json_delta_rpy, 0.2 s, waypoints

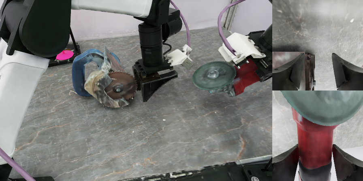R 224 -292 149, 25 19 -95, 92 27 29, 62. L 264 -12 58, -12 -9 -99, -97 -20 14, 57. Camera -144 24 441, 73 -2 -68, -6 -100 -4

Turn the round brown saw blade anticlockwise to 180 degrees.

{"right": {"grip": 0.24}, "left": {"position": {"x": 9.9, "y": 9.2, "z": 1.4}, "rotation": {"roll": 1.9, "pitch": -2.5, "yaw": 1.3}, "grip": 0.64}}
